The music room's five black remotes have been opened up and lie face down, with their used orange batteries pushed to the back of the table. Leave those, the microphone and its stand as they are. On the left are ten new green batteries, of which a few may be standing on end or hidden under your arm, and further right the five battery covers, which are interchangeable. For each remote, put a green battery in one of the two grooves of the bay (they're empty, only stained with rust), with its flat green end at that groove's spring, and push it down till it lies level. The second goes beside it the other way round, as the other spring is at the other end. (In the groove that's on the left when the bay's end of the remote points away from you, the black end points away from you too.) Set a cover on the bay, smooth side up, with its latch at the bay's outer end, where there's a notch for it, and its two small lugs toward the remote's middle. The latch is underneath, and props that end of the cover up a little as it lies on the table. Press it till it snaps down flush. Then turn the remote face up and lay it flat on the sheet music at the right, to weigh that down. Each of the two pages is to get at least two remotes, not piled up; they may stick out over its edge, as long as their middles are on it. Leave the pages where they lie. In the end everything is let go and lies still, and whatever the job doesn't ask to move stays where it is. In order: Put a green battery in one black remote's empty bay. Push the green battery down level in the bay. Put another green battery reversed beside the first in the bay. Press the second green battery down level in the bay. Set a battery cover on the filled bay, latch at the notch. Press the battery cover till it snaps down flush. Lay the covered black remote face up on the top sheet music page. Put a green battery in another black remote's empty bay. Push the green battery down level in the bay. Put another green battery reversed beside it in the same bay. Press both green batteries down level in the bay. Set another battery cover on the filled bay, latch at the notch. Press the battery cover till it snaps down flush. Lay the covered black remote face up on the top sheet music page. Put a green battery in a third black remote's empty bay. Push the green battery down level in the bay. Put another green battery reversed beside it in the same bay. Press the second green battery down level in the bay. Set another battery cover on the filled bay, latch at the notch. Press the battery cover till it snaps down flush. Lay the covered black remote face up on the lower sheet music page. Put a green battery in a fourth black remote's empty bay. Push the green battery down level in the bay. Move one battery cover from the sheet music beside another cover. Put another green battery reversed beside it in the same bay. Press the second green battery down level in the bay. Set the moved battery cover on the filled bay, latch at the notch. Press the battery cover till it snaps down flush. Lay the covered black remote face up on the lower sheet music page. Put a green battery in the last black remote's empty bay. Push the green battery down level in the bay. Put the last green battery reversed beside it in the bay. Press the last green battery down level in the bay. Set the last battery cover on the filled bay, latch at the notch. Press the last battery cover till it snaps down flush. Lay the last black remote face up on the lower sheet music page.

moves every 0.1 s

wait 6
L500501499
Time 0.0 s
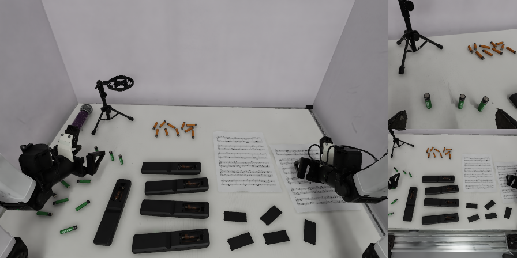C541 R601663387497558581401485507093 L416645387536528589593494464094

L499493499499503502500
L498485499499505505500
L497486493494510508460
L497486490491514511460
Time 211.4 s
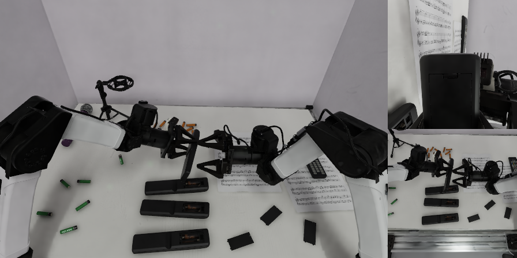C541 R502635372400503502497400505093 L501639387593536511536407502048

R496498503504500502500 L508475503507496484490
R497498503504500502500 L508475503507495482490
R497497503504500502500 L508478503506493480490
R497497502504500502500 L508478504507492480490
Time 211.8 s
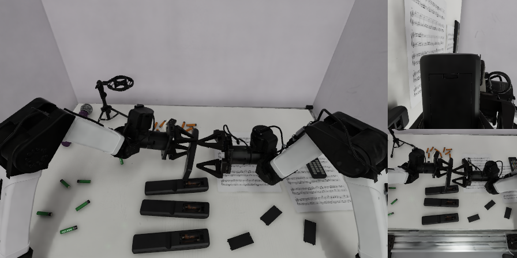C541 R502635373400503502497400504093 L501638387595528516527404507048

R498496501504500501500 L509477504508491479490
R498496501504500501500 L509475502509490479490
R499498500 L509473501510490479490
L508473500510489479490
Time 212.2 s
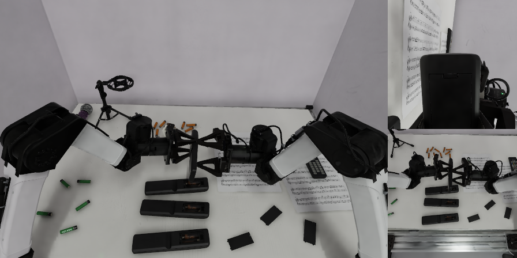C541 R501634373400502502498400500093 L502640388595518524516402511048

L506474499511491481490
L505476499512492484490
L504476498512495487490
L504478497511497490490
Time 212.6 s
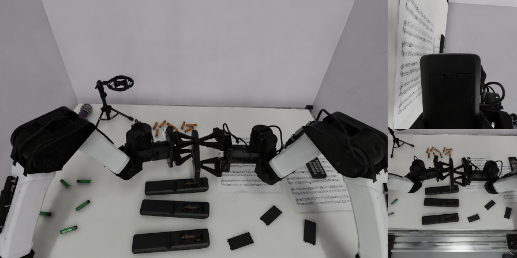C541 R501634373400502502498400500093 L503640389594511531508401510048

L503478496511498491490
L503478496510499492490
L503479495510499492490
L503480494510499492490
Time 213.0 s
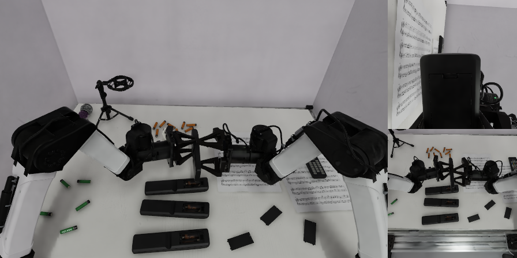C541 R501634373400502502498400500093 L503639389594510532507401510048

L503480494510499493490
L502481495509500493490
L501480498509500493490
L500480501508500494490
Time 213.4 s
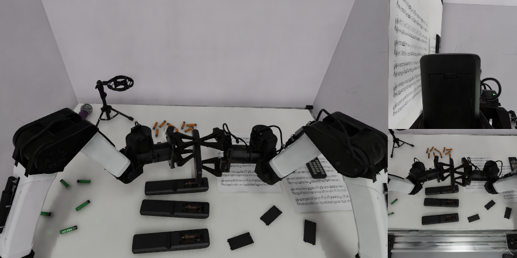C541 R501634373400502502498400500093 L504638387594507532505400506048

L500483501507499495490
L500488501505500496490
L499491501503500497490
L500495500
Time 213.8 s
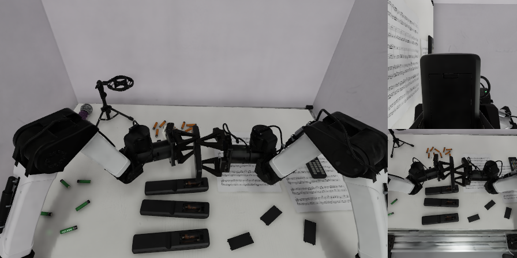C541 R501634373400502502498400500093 L504635387595501532501400501048

hold
hold
L500502501
L500502501
L500502501
L500502501
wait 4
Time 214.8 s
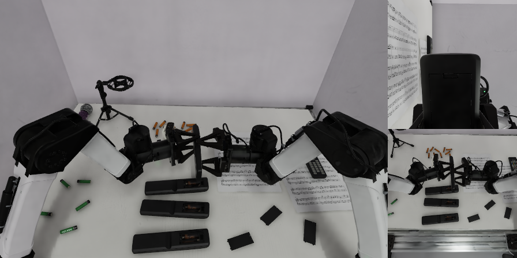C541 R501634373400502502498400500093 L504634387595501532500400501048

R500500500499500500460
R500500500499500500460
R500500500499500500460
R500499500500500500482
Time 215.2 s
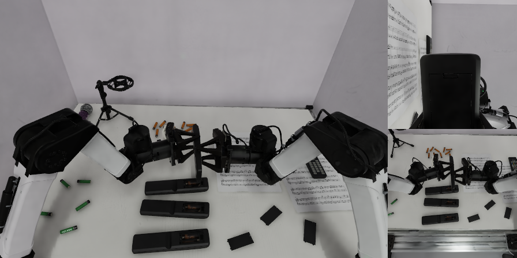C541 R501635373400502503498400501048 L504634387595500532500400501048

R500497500501500501488
R500497499501500501489
R500497499501500501489
R500497499501500501489
R500498499 L500502500500500501531
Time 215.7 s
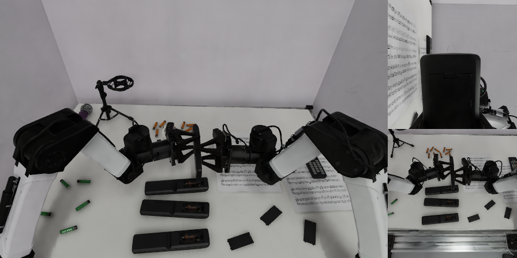C541 R501635373400502503498400501048 L504634387595500532500400502051

R500498499 L500501500500500501531
R500497500 L500501500501500501524
R500497500
R501498501 L500498500
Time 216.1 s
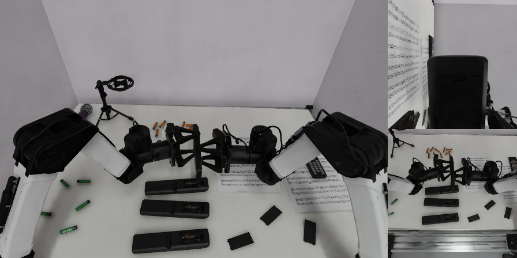C541 R501635373400502502498400501048 L504635387595502532501400502078

L500497500
L500497500
L500497500
L500497500
L500498500
L500498500
L500498500
L500498500
L500498500
L500498500
L500498500
L500498500
L500498500
L500498500
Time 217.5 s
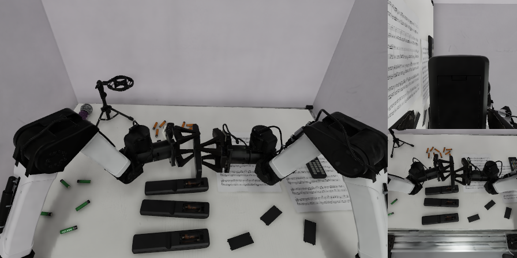C541 R501634373400501503499400501048 L504635387595502532501400501078

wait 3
L496490498501500499500
L492480496503500497500
R502492500502500499490 L479481491503500498500
R505485500504500499490 L467483485503501498500
R516488503504500492490 L459491483502501502500
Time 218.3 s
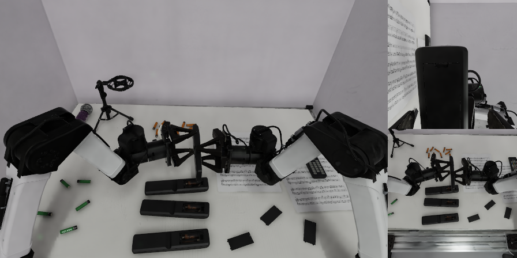C541 R501635373400503503497400500048 L499632385595500532500400499078

R528489506504500486490 L460497485502502505500
R540491509504500480490 L463502482503505512460
R547497508503499476490 L465506478503507519460
R534503501500497480490 L474510481501507518469
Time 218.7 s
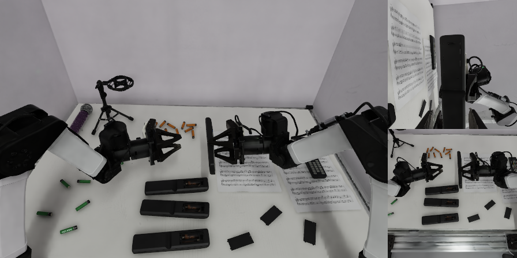C541 R513632378402520508480402496048 L488628382595506531508401494038

R533506498498495479490 L472515478500508521494
R535507496497494478490 L468526475499509525500
R529502494497494482490 L471531477496507522500
R536496497499496481490 L467523477498507523500
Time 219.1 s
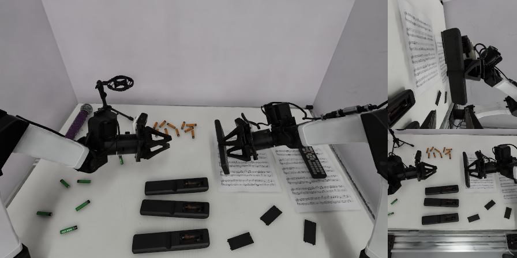C541 R522636380408539506461408497048 L481627379594520528524404486033

R540495498499497479490 L466521475500508524500
R532494496499497483490 L472521477498507521500
R535498498497497482490 L469516477500508521500
R538506496495497480490 L468515476501509521500
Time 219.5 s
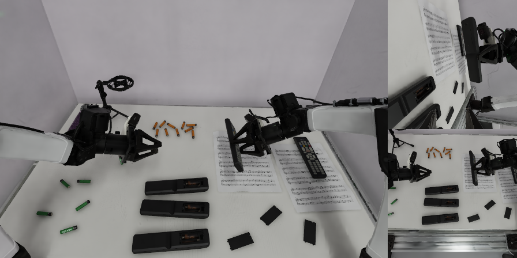C541 R532636383416554506445416496048 L473630375590537525541411481033

R532505496494497483490 L472514479500508518500
R538505499494498481490 L468509477502508519500
R542509499493498478490 L465509475503509521500
R533509496493498482490 L470509480502507518500
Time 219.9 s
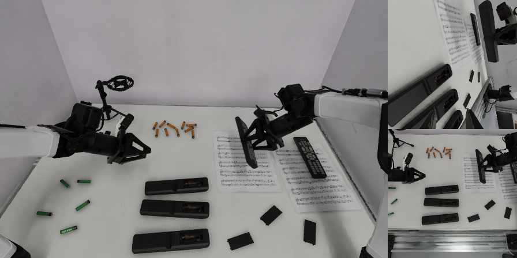C541 R543636386428569507431428495048 L464631370584550522554420473033

R537506497493498480490 L467507481504506519500
R540505497493498479490 L465508479504507521500
R533504496493499483490 L470508482502505517500
R538503499494500482490 L467506482504505518500
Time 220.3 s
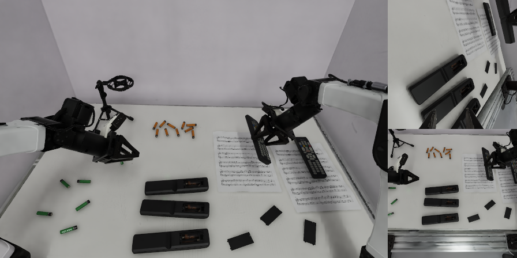C541 R553637389441580507419441495048 L456631367576561522564432464033

R542504498494500480490 L464507480506506519500
R533502498494499483490 L470507482504505516500
R536506502496500482490 L467508480505506517500
R539511502496500480490 L465512478505506519500
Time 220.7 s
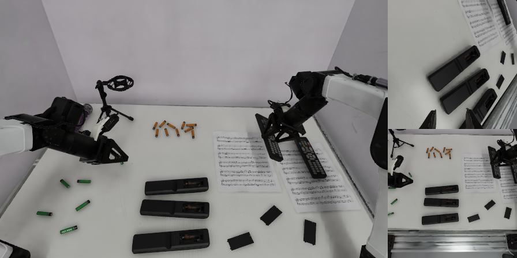C541 R563637392455589509411456495048 L448631364568569525571446455033

R533511500495500483490 L469513480503505516500
R536516503496500483490 L468517480505505516500
R538520503496500482490 L468524480505506517500
R535520502496500483490 L469529480504505516500
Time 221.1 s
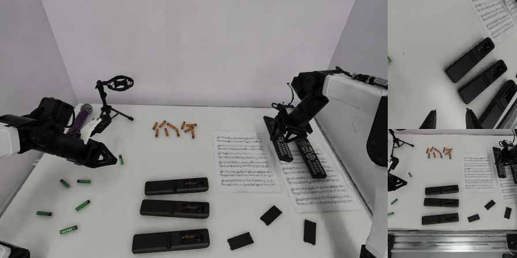C541 R572642395471595510404471495048 L441631362560574531575462446033

R538523504497501482490 L467535478504506517500
R539524506498501481490 L466538478506507517500
R536521506499500482490 L469537479505506516500
R536526506498501483490 L468538481508508516500
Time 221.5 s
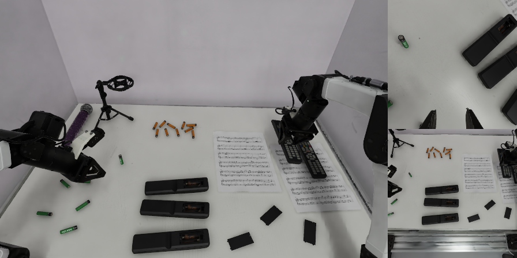C541 R582647399487598512401487495048 L432639358551579535576478439033

R535531505497501483490 L467537483511509517500
R529528501497501486490 L471533485509507514500
R522530496495501490490 L471533484509508514500
R514527493495501494490 L473530486510508513500
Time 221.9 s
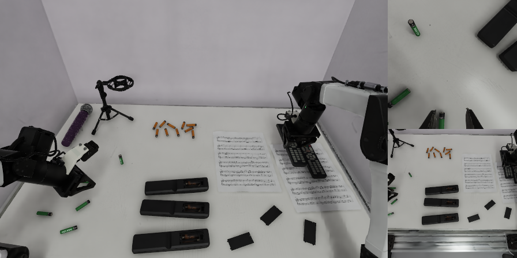C541 R588654401497599513400498495048 L424647355543580542574496432033

R510524493495501496490 L473533485509507512500
R507520492495501497490 L478531483505506510500
R506516491495501498490 L483527486502504507500
R505511491495501498490 L487524487499503505500
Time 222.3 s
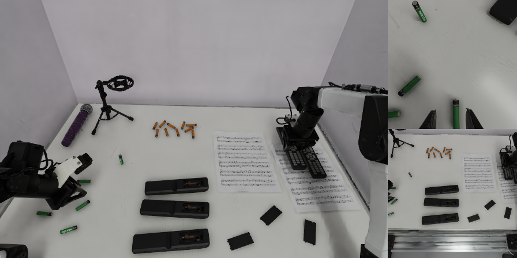C541 R589658401499599513400500495048 L417653352537580547570509429033

R505510490494501498490 L490523486497501504500
R505509490494501498490 L492521485496501503500
R505509489494501499490 L493520485496500502500
R505509489494501499490 L493519485496500502500
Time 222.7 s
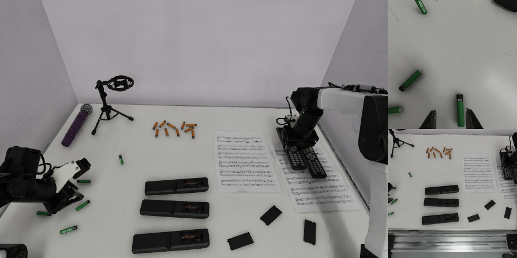C541 R589659401499599513400500495048 L415655351535580548569513429033

R505509489494501499490 L495518486495500501500
R505508488494501499490 L496518485493498499500
R505508488494501499490 L496518484492495498500
R504508489494501499490 L497518483491495497500
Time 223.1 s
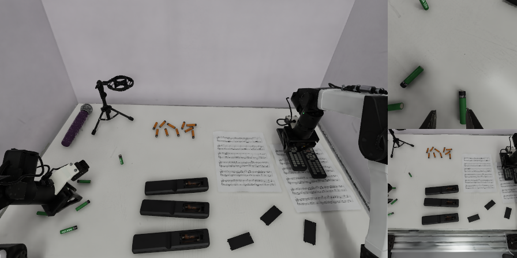C541 R590660401499599512400500496048 L414657351534580549569514429033

R503506490494501499490 L499517484491496497500
R502504492496501499490 L499514486492497498500
R501500495 L500514486492497498500
R500497498 L500514486492497498500
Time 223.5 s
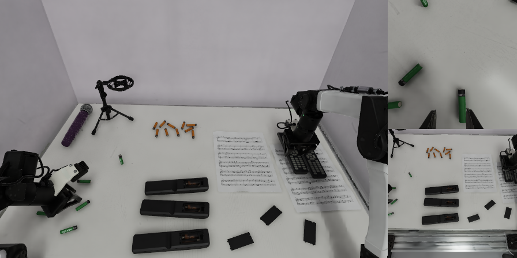C541 R591662398500600507400501496048 L414657351534581549570513430033

R500497500 L500514486492497498500
R499497501 L500513487493498498500
R499497501 L500510489494498498500
R499497501 L500506492496499499500
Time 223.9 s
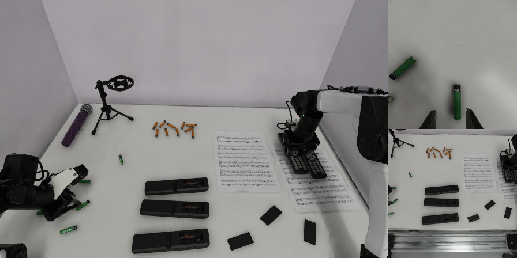C541 R591662398501600507400501496048 L413660348534582546572509431033

R499497501 L501503495
R499497502 L501501497
R499497501
R499497501
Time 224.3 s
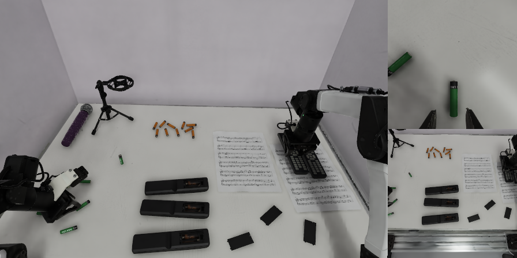C541 R591662398501600507400501497048 L413660347534583544572508431033

R499498501
R499498501
R500498501
R500499501 L501501501
R500500501500500500490 L501502500500502500500
R499505501 L501507501498502500500
R500509502499500500490 L501511502497502500500
R500511502 L501511503497502500500
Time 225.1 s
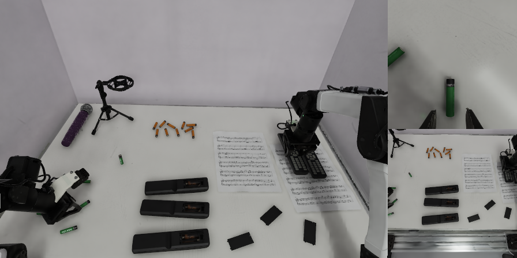C541 R591662398501600507400501497048 L413663346534585540572503431033

R500512502498500500490 L501508505499502500500
R499514502 L501505507
R500516502 L501503508502502500500
R500518502 L501505507501502500500
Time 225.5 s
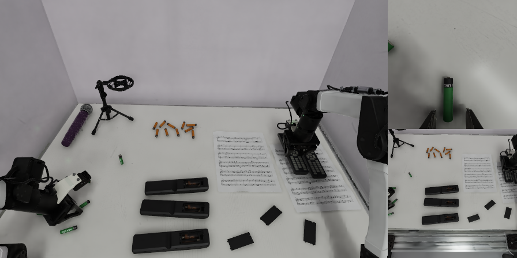C541 R591662398501600507400501497048 L413667346534587536572500431033

R500518501 L501505506
R500517501497500500490 L501503506501502500500
R500516500497500500490 L500502504
R500515500497500500490 L500502502
